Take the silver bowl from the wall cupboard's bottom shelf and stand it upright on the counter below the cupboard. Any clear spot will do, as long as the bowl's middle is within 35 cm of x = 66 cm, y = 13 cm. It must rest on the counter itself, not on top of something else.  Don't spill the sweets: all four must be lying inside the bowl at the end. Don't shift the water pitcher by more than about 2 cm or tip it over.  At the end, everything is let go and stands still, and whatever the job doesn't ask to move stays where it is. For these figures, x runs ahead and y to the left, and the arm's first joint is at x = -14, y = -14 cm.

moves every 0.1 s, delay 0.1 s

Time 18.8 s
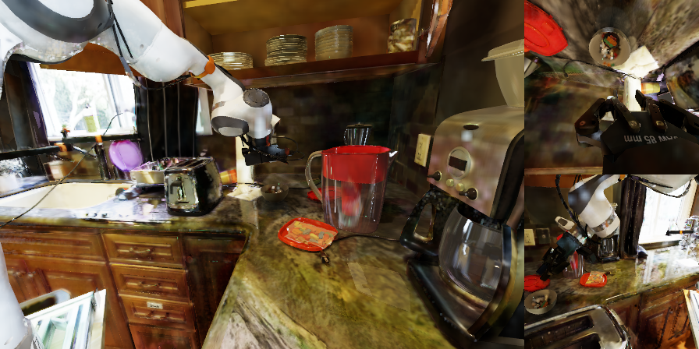C516 R497543466500568573401508493043e421454345

R491512489497500502500
R492511490498500502500
R492509492
R493506493
R494502496
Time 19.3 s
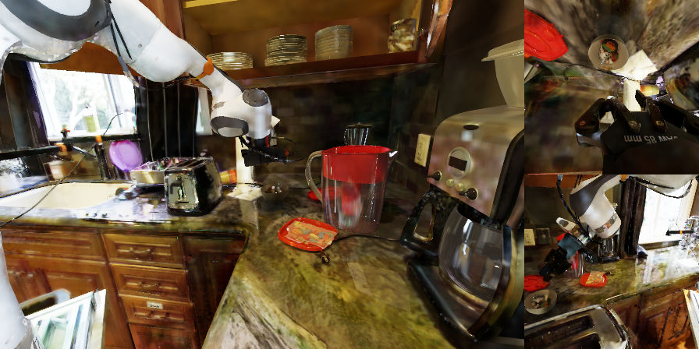C516 R497545464500570571400507493043e420453344

R496499498
R497497499
R499497500
hold
hold
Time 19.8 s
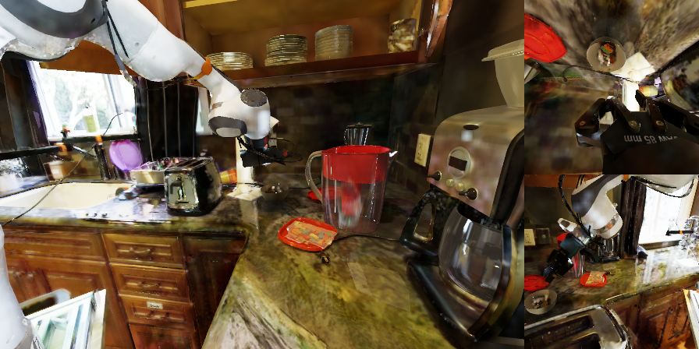C516 R495546463500571570400506493043e419453344

hold
hold
hold
hold
hold
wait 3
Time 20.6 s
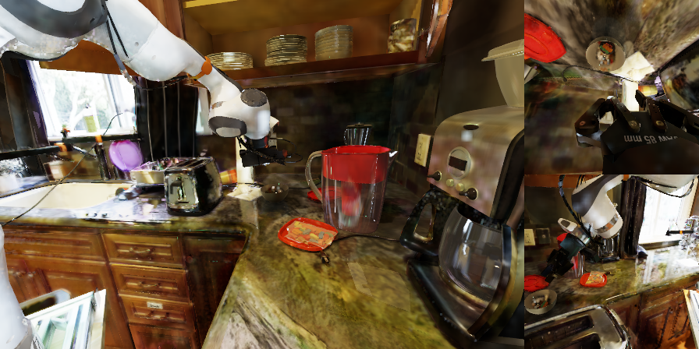C516 R495545463499571571400506493043e419453344

hold
hold
hold
hold
hold
